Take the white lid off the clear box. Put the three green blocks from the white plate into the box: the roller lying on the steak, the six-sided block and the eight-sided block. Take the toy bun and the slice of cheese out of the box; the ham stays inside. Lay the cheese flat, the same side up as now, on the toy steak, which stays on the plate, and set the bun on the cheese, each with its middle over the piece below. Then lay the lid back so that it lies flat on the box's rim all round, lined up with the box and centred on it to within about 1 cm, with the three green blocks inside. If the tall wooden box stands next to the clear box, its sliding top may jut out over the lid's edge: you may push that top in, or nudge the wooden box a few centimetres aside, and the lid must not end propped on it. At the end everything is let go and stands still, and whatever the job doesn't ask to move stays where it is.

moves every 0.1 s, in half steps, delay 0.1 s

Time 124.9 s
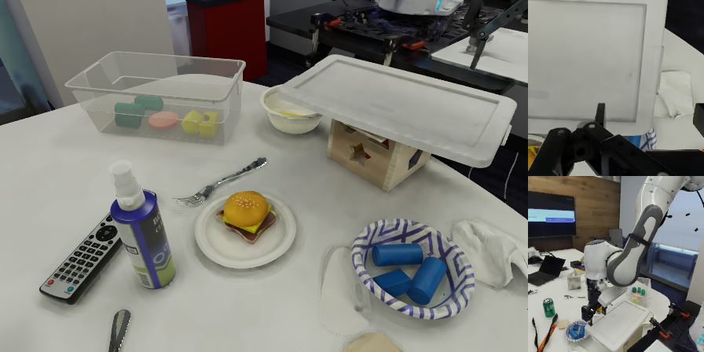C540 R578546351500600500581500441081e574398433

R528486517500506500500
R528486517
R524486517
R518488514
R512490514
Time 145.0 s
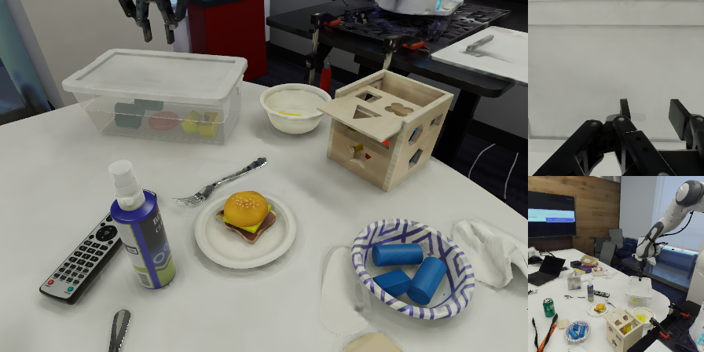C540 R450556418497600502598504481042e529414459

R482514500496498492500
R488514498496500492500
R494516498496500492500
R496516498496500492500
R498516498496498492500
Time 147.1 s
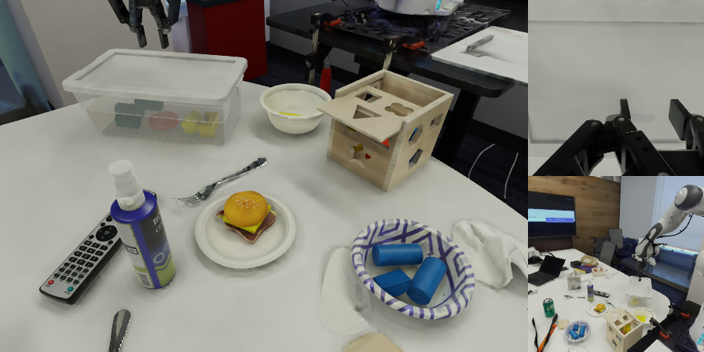C540 R447559418501600500598499482042e525417460

R498550502
R492552500
R486544500500500506500
R484542498500498508500
R482538498502498508500
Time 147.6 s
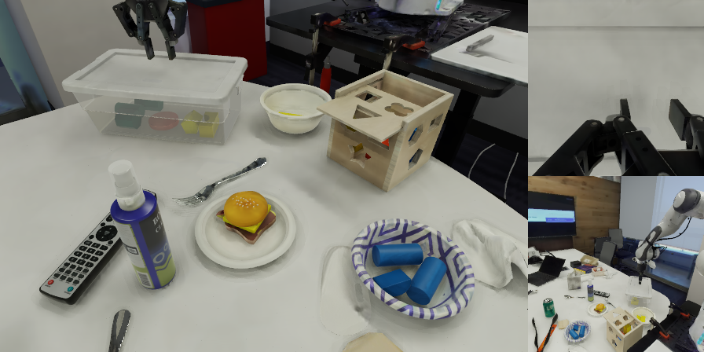C540 R449565419504600500598496481042e523420460

R482534498502498508500
R482532498502498508500
R482532496502498508500
R484530498502498508500
R484530498502498508500
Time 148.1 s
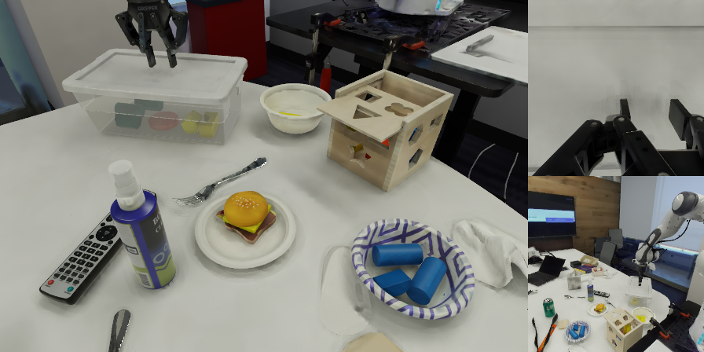C540 R449569419504600499598496481042e521423460

R484526498502498508500
R484524498504498508500
R482520498504498508500
R484518498504498508500
R484516498502498508500
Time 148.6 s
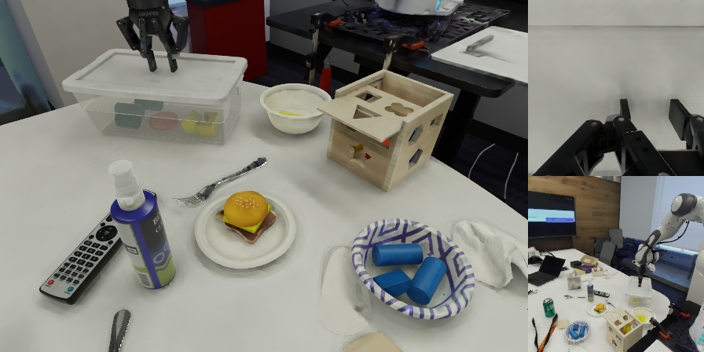C540 R449571419504600499598496481042e520424460

R484514500502498508500
R484514500502498508500
R484514500502498508500
R488514500502500506500
R494510498
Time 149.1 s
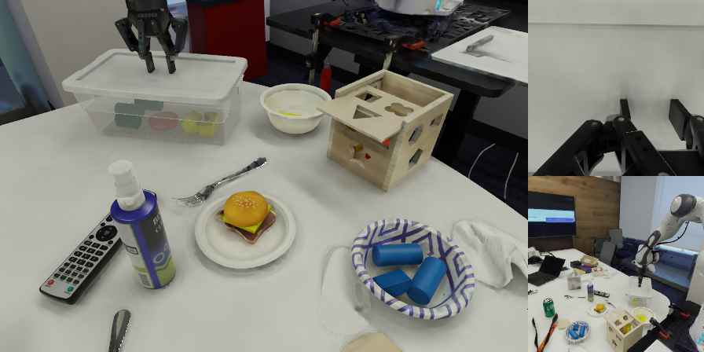C540 R448572419502600499598498482042e519425459

R496508498
R498506498
R500504500
hold
hold
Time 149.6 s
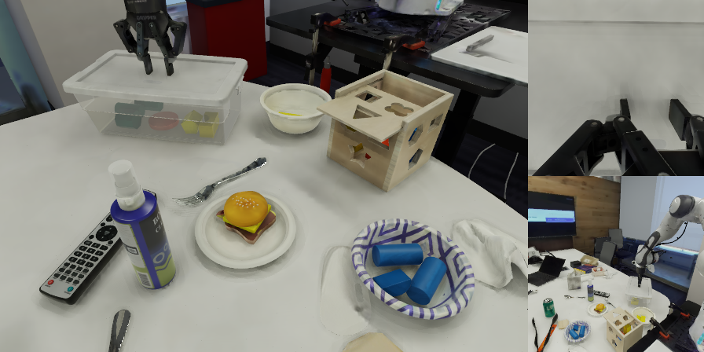C540 R447573419500600500598500482042e519425458

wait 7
R502488500500500500538
R502474500500500500538
R502440500500500500534
R500404500500500500525
R502364500500500500516
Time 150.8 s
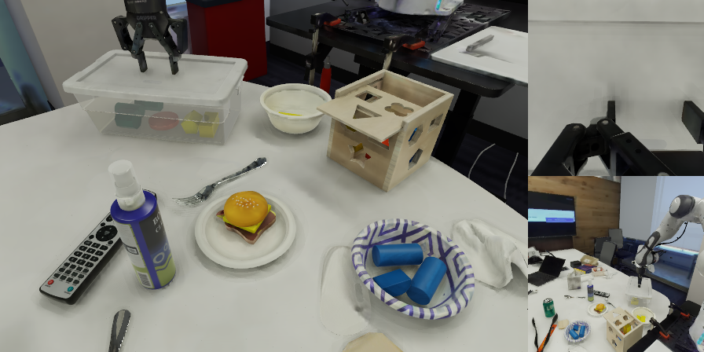C540 R446572418500600500598500482069e520425458

R510336502500500498507
R520334507
R530344509500498494500
R536388511500498494500
R538426511500496492500
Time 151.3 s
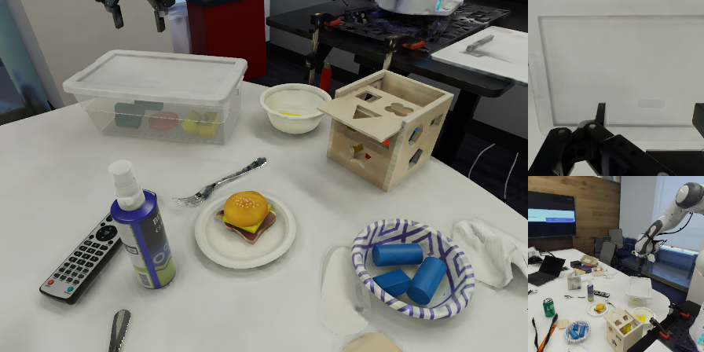C540 R442551417497600500598503480081e527415460

R538456509500496492500
R536470507498496492500
R532472505498496494500
R528470505498496494500
R522470505
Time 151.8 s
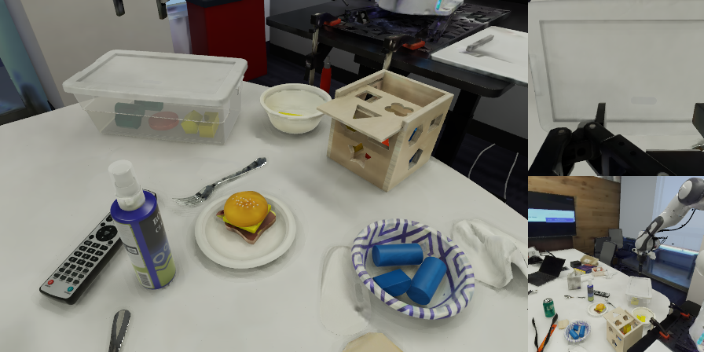C540 R444547418499600500598501481081e530412461

R516474504
R510484502
R506496500
hold
R498508500
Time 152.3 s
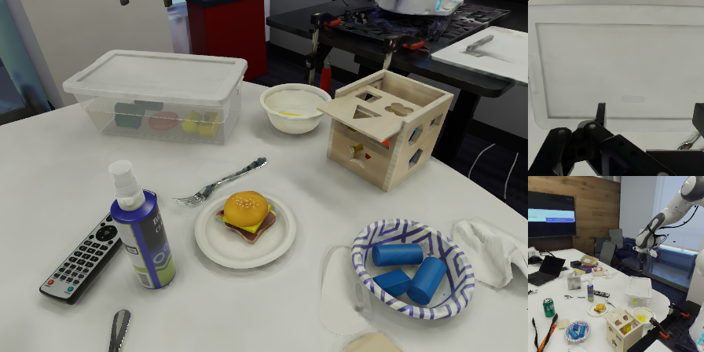C540 R447543419500600500598500482081e533409462

R494506498
R492504498
R492504498
R492504498
R492504498
R492504498
R492504498
R492504498
R494504498
R496504498
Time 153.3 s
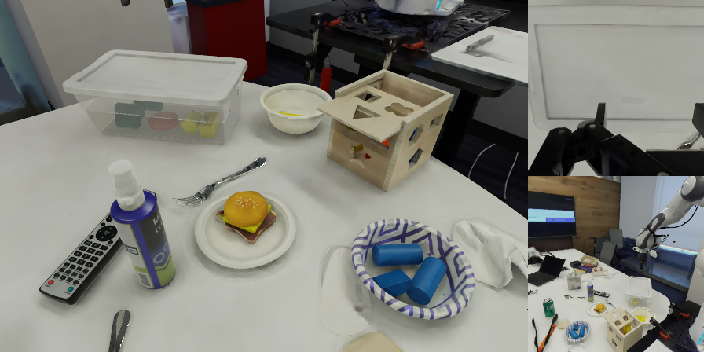C540 R447543419501600500598499482081e533409462

hold
hold
hold
hold
hold
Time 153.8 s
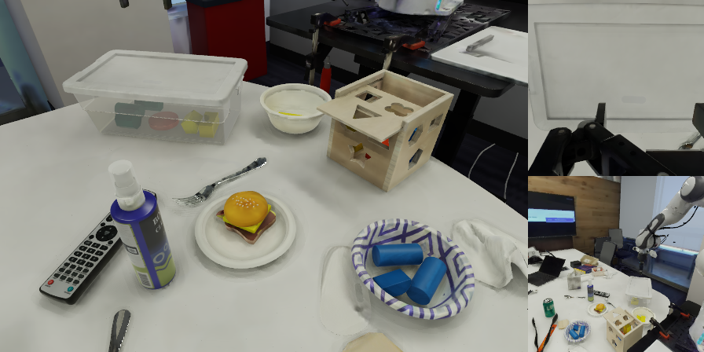C540 R447543419501600500598499482081e533409462

hold
hold
hold
hold
hold
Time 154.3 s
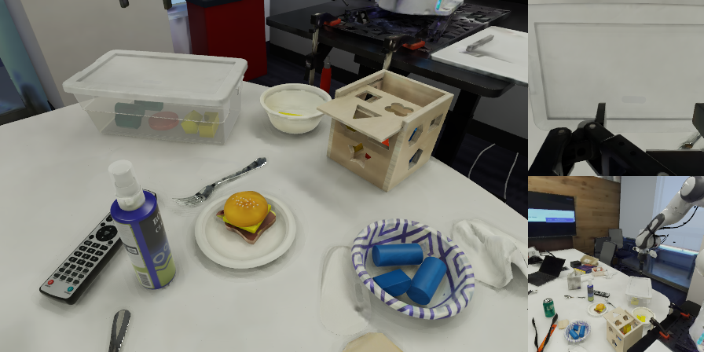C540 R447543419501600500598499482081e533409462

done
